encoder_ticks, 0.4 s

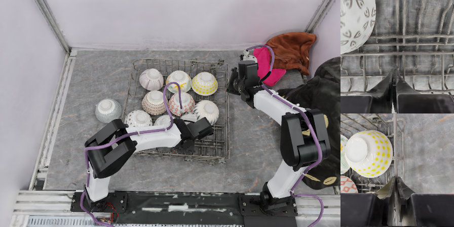R joints 12 102 65 -2 4 23, 466 -195 107, 76 11 -64, -8 -96 -26, 5. L joints -60 111 72 -39 -18 -53, 209 -6 27, 36 -3 -93, -10 -100 0, 0. Camera -143 26 978, 48 2 -88, 2 -100 -2
2189,3213,2792,2020,2093,2304,5,1363,3307,2863,1608,1847,1449,0

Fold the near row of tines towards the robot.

2189,3213,2792,2020,2093,2304,0,1385,3314,2924,1549,1853,1468,0
